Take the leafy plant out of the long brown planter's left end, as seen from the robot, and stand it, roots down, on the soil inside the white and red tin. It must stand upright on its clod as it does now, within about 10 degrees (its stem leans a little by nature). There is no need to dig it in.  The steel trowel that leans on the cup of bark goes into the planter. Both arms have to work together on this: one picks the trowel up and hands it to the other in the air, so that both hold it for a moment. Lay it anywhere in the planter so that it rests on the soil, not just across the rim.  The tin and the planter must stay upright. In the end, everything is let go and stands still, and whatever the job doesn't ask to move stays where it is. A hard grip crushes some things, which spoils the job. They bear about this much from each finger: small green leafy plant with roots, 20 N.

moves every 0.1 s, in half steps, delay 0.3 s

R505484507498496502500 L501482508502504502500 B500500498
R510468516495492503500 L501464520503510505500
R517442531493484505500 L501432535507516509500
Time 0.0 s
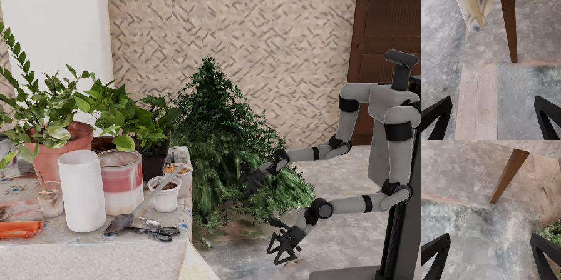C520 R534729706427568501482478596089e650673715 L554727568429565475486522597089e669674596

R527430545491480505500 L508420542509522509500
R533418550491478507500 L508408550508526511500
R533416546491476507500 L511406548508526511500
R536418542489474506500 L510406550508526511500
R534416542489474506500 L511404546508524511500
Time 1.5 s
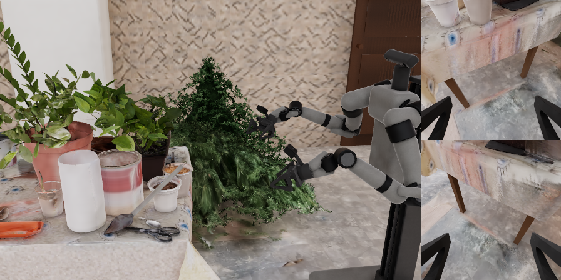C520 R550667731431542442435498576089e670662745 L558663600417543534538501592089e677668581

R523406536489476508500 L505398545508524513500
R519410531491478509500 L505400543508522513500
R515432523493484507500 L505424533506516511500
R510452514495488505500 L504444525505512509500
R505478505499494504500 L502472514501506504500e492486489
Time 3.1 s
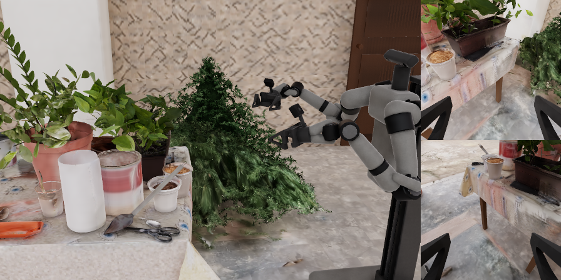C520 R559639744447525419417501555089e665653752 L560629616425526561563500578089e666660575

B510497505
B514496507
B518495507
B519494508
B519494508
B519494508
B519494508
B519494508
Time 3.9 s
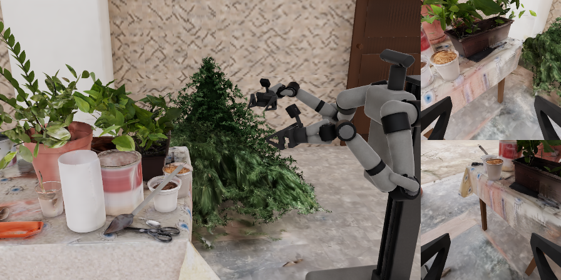C520 R554639742448526419416501554089e660653752 L556629614424526559562500579089e663660575

B519494508
B519494508
B519494508
B519494508
B519494508
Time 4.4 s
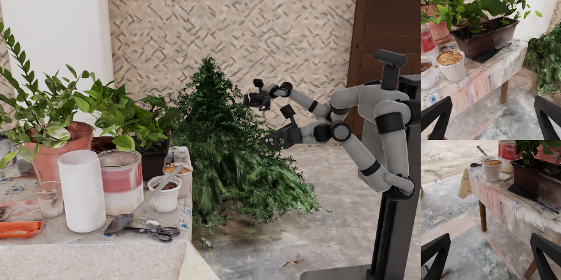C520 R546639740450526418415501552089e652653752 L551629612423526558560500580089e659660575

B519494508
B518494508
B518494508
B518494508
B519494508
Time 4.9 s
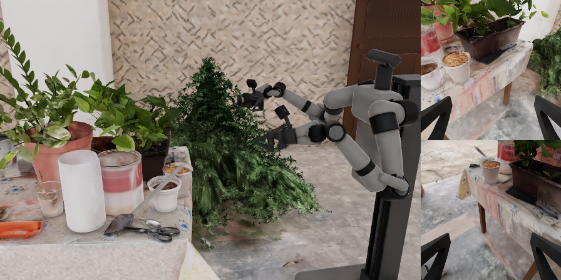C520 R538639738451526416414501551089e643653752 L546629610422526556558500581089e654660575

B519494508
B519494508
B519494508
B519494508
B519494507
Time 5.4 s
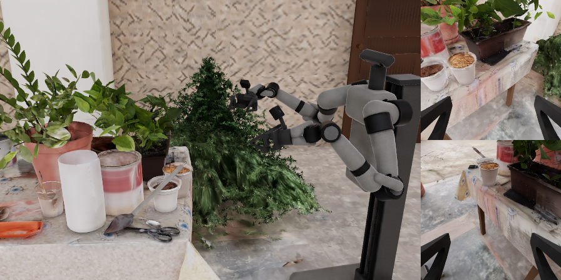C520 R530639735453526415413501549089e635653751 L541629608420526555556500583089e650660575

B519494508
B519494508
B519494508
B519494508
B519493508
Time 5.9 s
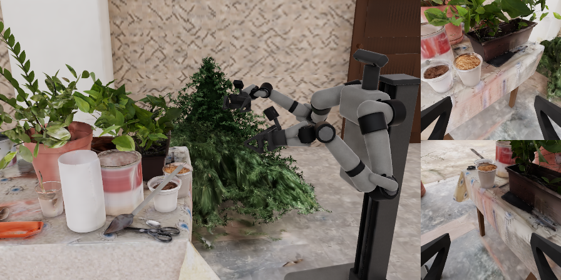C520 R522639732455526415412501547089e627653751 L536629605419526553555500584089e645660575

B519493508
B519493508
B518494508
B518494508
B518494508
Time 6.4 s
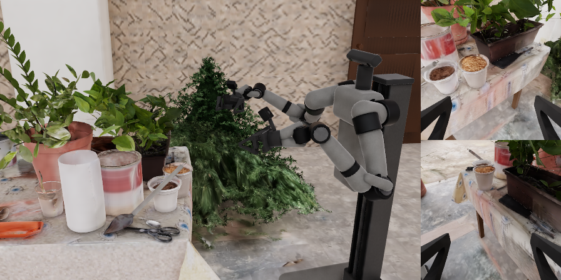C520 R515639730457526414411501545089e619653750 L531629603418526551553500585089e641660575

B519494508
B519494507
B519494508
B519494508
B519494508
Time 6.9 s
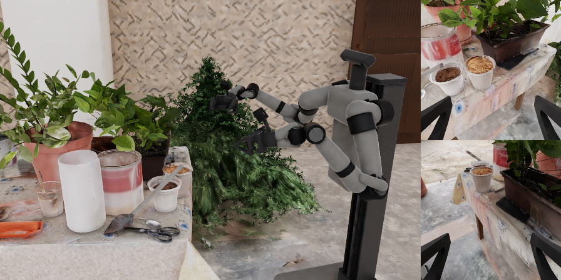C520 R507639727458526413410501543089e611653749 L526629600417526549551500586089e637660575

B519494508
B519494508
B519494508
B519494508
B518493508
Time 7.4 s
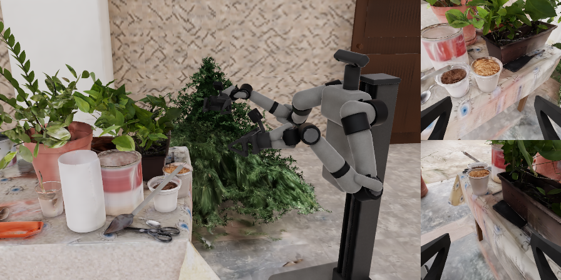C520 R500639723460526412409501541089e603653748 L521629597416526548549500587089e632660574

B518493508
B518493508
B519494508
B519494508
B519494508
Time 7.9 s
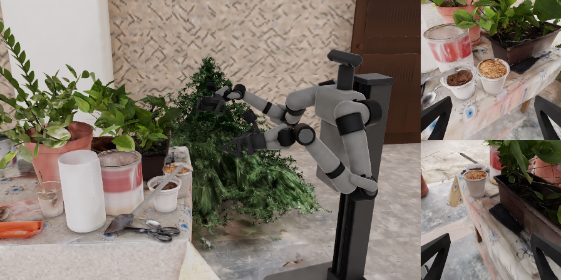C520 R492639720462526411408501539089e595653747 L516629595415526546548500588089e628660574

B519494508
B519494507
B519494507
B519494508
B519494508
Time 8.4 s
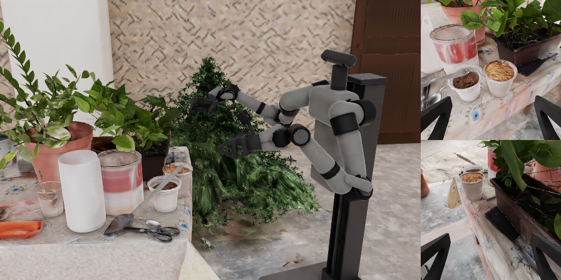C520 R485639717464526410407501537089e587653746 L511629592414526544546500589089e623660573

B518494508
B518493508
B518493508
B519493508
B519494508
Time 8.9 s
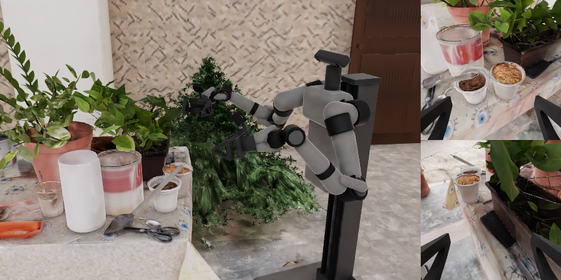C520 R477639713466526409406501535089e578653744 L506629588413526542544500590089e619660572

B519494508
B519494508
B519494508
B519494508
B519494508
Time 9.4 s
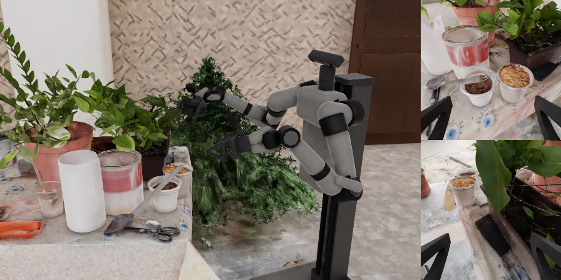C520 R470639709468526409406501534089e571653743 L502629586412526541542500591089e615660572

B518494508
B518493508
B518493508
B518493508
B519494508
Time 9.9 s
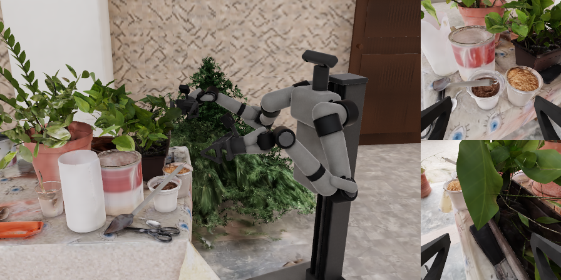C520 R463639705470526408405501532089e563653741 L497629582412526539540500592089e610660571

B519494508
B519494508
B519494508
B519494508
B519494508
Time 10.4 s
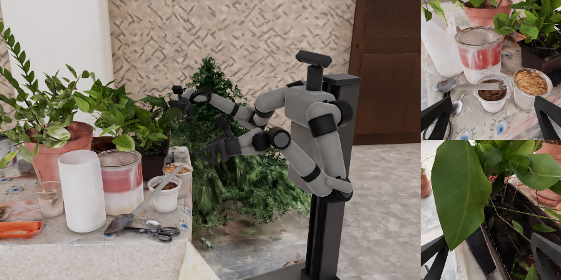C520 R456639701472526408404501530089e556653739 L493629579411526537538500592089e606660570

B519494508
B519494507
B519495507
B519495508
B519495508
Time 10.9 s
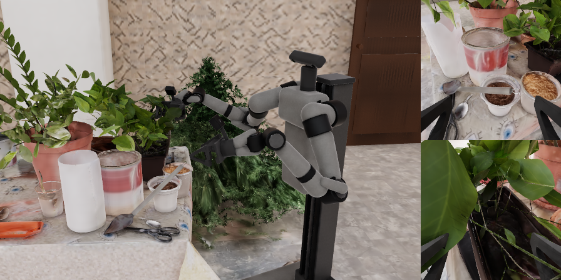C520 R449639697474526407404501528089e548653737 L488629576410526535536500593089e602660569

B519495508
B514496506
B509498503
hold
hold
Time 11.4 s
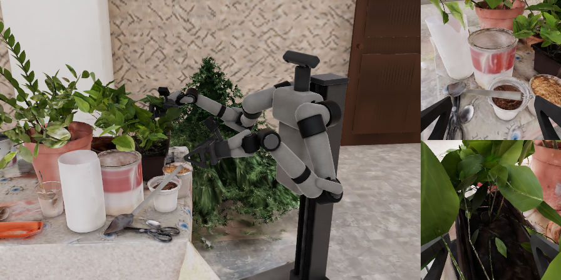C520 R442639693475526406403501526089e540653735 L484629572409526533534500594089e598660568

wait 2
R498502487506504497500
R495504475512508495500
R493506453522514493488
R490512443528520490488
R491512432532520487484
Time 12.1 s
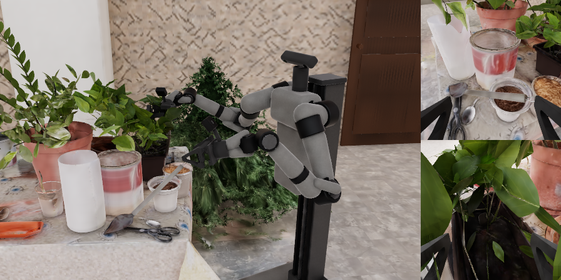C520 R440638691475528407404501526089e538652735 L483629572409526533534500594089e596660568

R488508433532520490491
R487502434532520490486
R488500433531520492491
R488496437531520493486
R490494443528518494491
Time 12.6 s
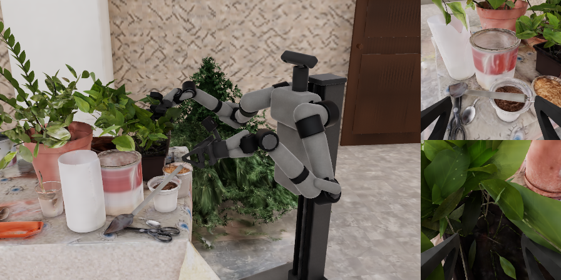C520 R438642676465552422410504543066e532647735 L483629572409526533534500594089e596660568

R489488460522514498495
R487484468516512499492e460464477
R490490472512512499492e465470477
R494496472511508497495
R492494480510506498500
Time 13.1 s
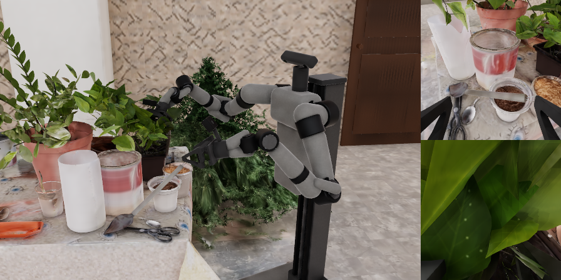C520 R437644661460571442417499555048e518637730 L483629572409526533534500594089e596660568

R493496483507506499500
R493496492504506500500
R495500488504504497500
R495500488505506498500
R494498486507506499500
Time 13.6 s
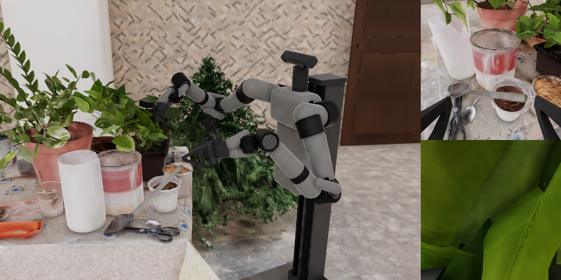C520 R436643656459577451420496560042e511633724 L483629572409526533534500594089e596660568

R496498486505504498500e486482488
R497498492e493484496
R496496500
R495498502
R496500503
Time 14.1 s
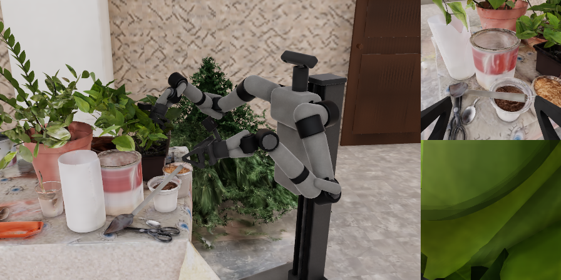C520 R436644653460580456422495562042e509631720 L483629572409526533534500594089e596660568

hold
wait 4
R490516493501502503492
R482532483501502503492
R482542479502500501489
R483536480500500500494e496492498
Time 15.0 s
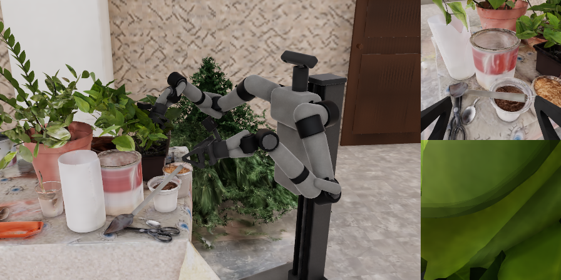C520 R435644653459580456422494563041e508630720 L483629572409526533534500594089e596660568

R482524483499500502492e496486500
R484522487
R489510494502502501481
R499504497500500500483
R502498496497500501492
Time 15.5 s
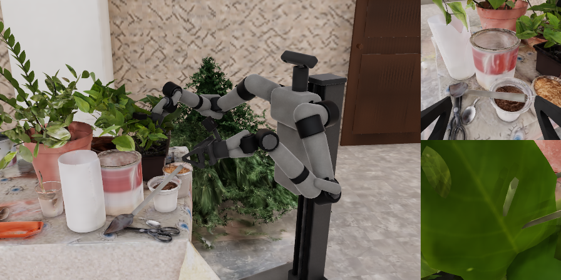C520 R431653648458580457422493563026e507630719 L483629572409526533534500594089e596660568

hold
Re499494502
Re499494502
R501480498
R499458502
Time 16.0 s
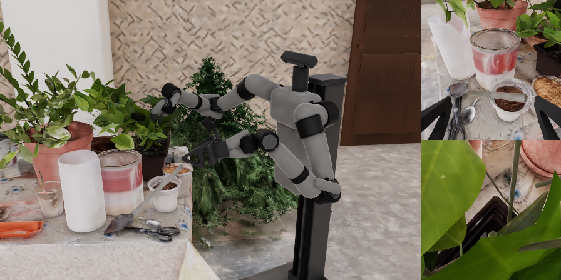C520 R430653648457580457423493563007e507630718 L483629572409526533534500594089e596660568

R498420499498500504500
R497396496494500506500e487444502
R498380495490498511500e490436506
R495374502489500512500
R490378481489496512500
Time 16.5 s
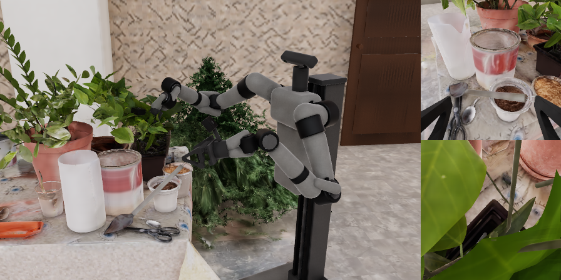C520 R430645648457580457423493563007e506625718 L483629572409526533534500594089e596660568

R489384456490492511500
R491424436494488506500e488418476
R488452424495484504500e493426471
R489472426497484501500
R488472455496492503500
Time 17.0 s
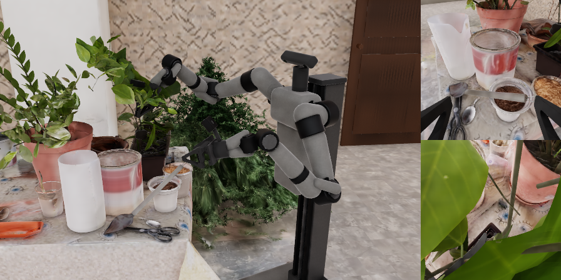C520 R428619643453573450421491561007e503611716 L483629572409526533534500594089e596660568

R493478444495490504500
R491492432497486501500e494468460
R491498418498484499500e494464447
R494486443497488501500
R492478442496488503500
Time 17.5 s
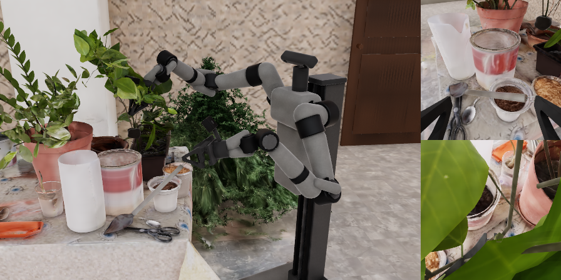C520 R425615628457572445416491553007e501601708 L483629572409526533534500594089e596660568

R490490434497486501500
R489498422497484501500
R500494436497486501500
R498488444497490501500
R493490449499490502500
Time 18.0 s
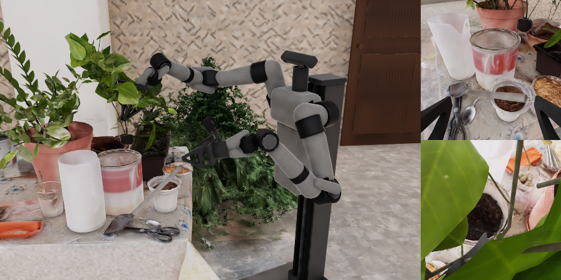C520 R421615613464571440410491544007e499595696 L483629572409526533534500594089e596660568

R492494451499490502500
R501496451498490499500
R500492462498492499500
R500494475
R500494478499496502500
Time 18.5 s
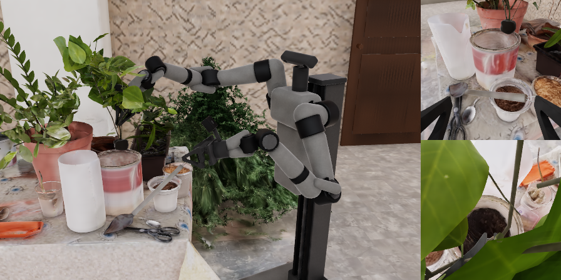C520 R420615601469571437407491536007e499592684 L483629572409526533534500594089e596660568

R500494479
R500494479499496502500
R500494479497494501500
R500492479
R499492484
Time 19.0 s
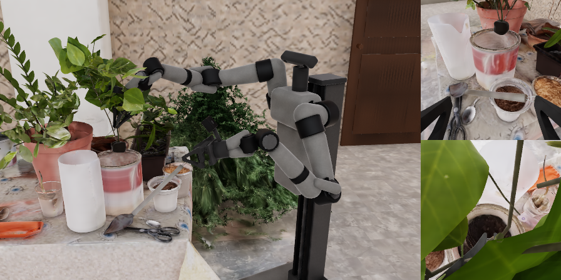C520 R419615596471572436406491533007e500590678 L483629572409526533534500594089e596660568

R502490488
R502490492
R499490497
R499490497
R499490497
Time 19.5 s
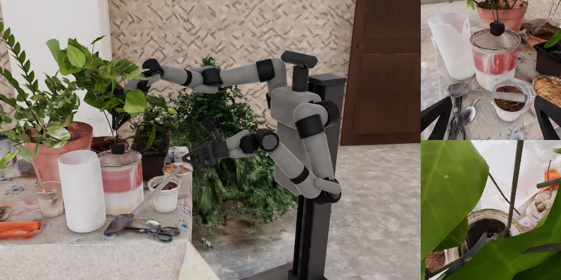C520 R419616593473571436405491531007e501589674 L483629572409526533534500594089e596660568

R500490496
R501494498
hold
hold
hold
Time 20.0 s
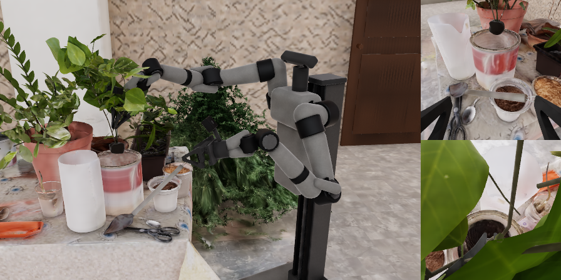C520 R418615593472571435405491531007e501589674 L483629572409526533534500594089e596660568

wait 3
R501518498503498499500
R501538498506498497500
R501564503510498494500
R501580503513498493500
R502570501510498494500
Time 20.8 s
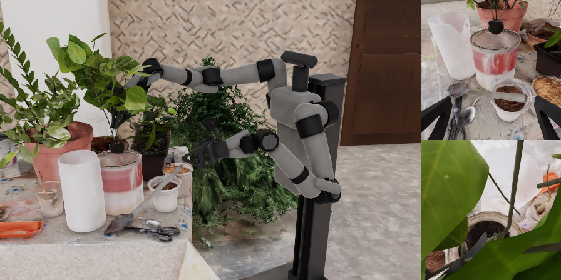C520 R419615592473571435405491530007e501589674 L483629572409526533534500594089e596660568

R504570502510500494500
R502570501511500497500
R502564501509498496500
R501562503507500495500
R500552504506500497500
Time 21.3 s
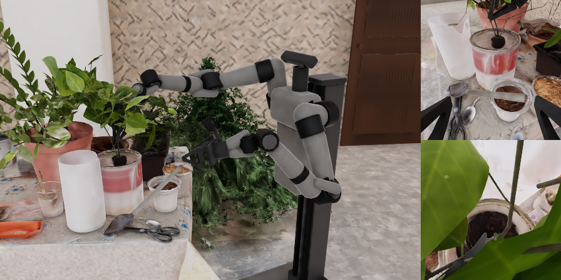C520 R419629592476576440404492528007e501593672 L483629572409526533534500594089e596660568

R502540501
R502536501
R500534504
R501530503
R502524501
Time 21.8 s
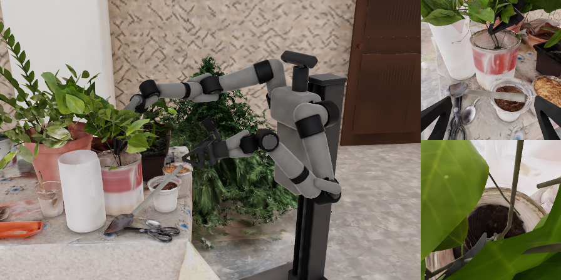C520 R419639592479579443404494527007e500596670 L483629572409526533534500594089e596660568

R497520505
R498522504
R498524504
R500524504
R500518504
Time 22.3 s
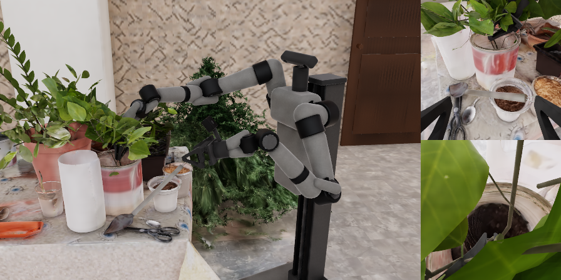C520 R420644592479579443404493527007e500599670 L483629572409526533534500594089e596660568

R498512504
R498508504
R498508504
R498508504
R498508504
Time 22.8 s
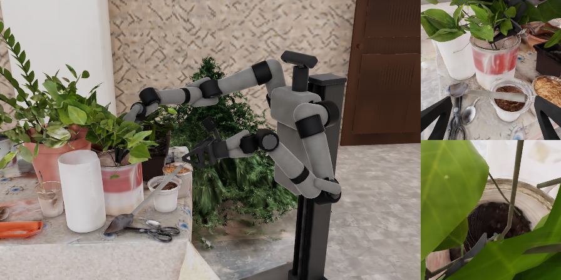C520 R420646591479579443404494526007e500600670 L483629572409526533534500594089e596660568

R497506505
R498506504
hold
hold
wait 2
R500500500500500500523
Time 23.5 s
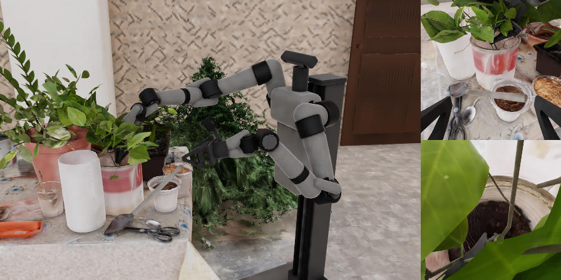C520 R419647592479580443404494527007e500600670 L483629572409526533534500594089e596660568

R499500502501500498523
R499500502501500498515
hold
R506496492
R506496494
R502498496
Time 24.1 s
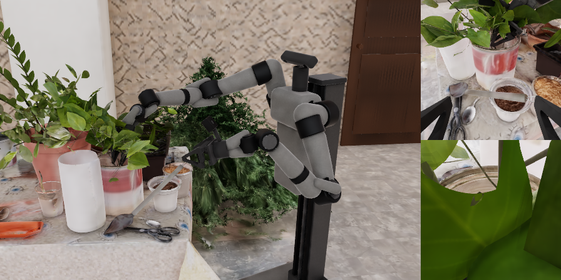C520 R418648594478581445404494528028e500600670 L483629572409526533534500594089e596660568

L501504503495504504500
L500508504489506508500
R503486511 L500524509481510510493
R507474522 L499536515477514513493
R508454536 L498540517474516516491e550486486
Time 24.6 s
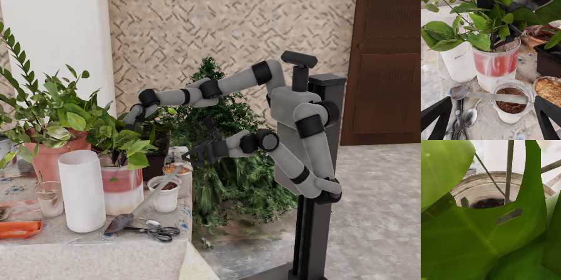C520 R419648592479580444404494527028e500600670 L482628571409524533535504594089e598659567

R505446550 L498542517471516516495e547482484
R508438554 L499544511469514515492
R511438551 L498544512472516515495
R524444544499502502500 L499542515474516516492
R535448537497502501500 L498540512474514516495
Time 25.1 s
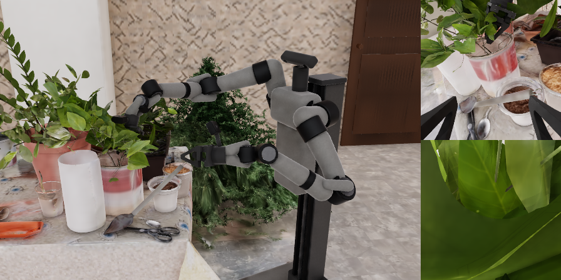C520 R423639597481580443403496526028e499598679 L481633575409518539542531585076e607657565

R524472524 L500528509485510508500e508490493
R531482514497502496509 L501524507486508506495e506488489
R549480506492500494509 L498522508481510510495
R556476500489498494506 L496522507482508513500
R552488505492500494508 L496522507482510513495
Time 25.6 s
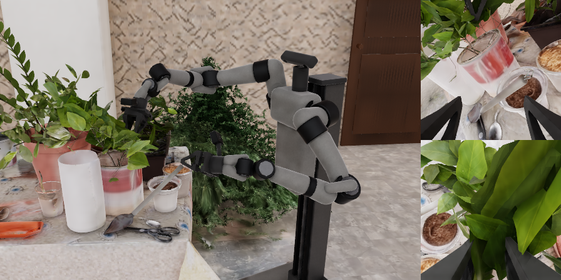C520 R431626604481579441403496525030e499594691 L481640578412515546546554571066e610656564

R556496505493502492508 L497522510480510512495
R557492499493500492505 L495522509481510510500
R548494498494500494506 L497514510485510510495
R535498503496500495506 L496512507488508510495
R528502503497500496500 L496512507489506508500
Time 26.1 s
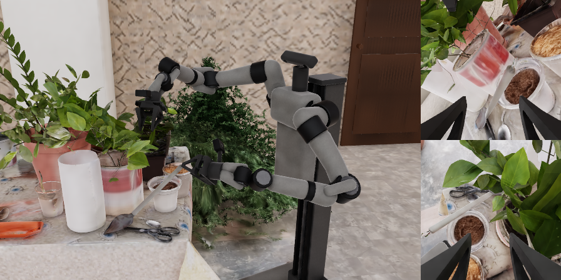C520 R446619602487573433403504523042e499596699 L480646580415514550545570556057e610655564

R520502504497502496500 L496508507492504507500
R519502503 L497506505493504505500
R512504504499500497500 L498504504495504504500e496494495
R510502503 L498504504
R510502503e505490512 L498504504496502503500
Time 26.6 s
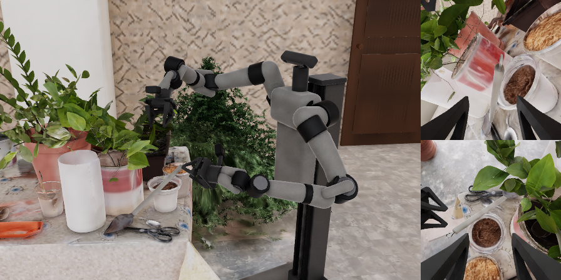C520 R455617601490570430403508522046e499600702 L480648581417514554542578545052e608656564

R515502501499500497500e505488512 L499506502494502503500
R512502504 L497506501494502503500
R505494503497502501500 L497504501
R502496501
R496498503
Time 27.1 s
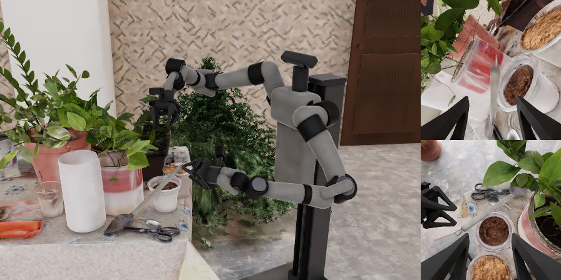C520 R458618601493570429403512521046e500600703 L480649582418514555541581541052e607655564

R495502504
R495502504
R495504504
R496502503
hold
hold
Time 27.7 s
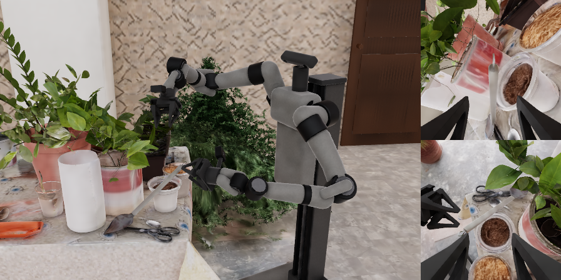C520 R459616601492569428403511521046e500599704 L480650582418514555541582540052e606655564

hold
L485504512
L467510523
L460508529501500503500
L461502522
L465500520
Re503488504 L468500517
Re503488504 L482498509500500500460
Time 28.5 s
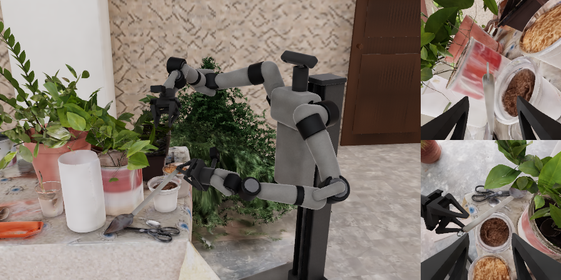C520 R459616601492569428403511521046e500599704 L474652587418514556541582540052e602657565

L493498501500500500460
R501492498 L499500497500498500463
R501494498 L499502497501498498483
L501502498501500498490
L501502498501500498490
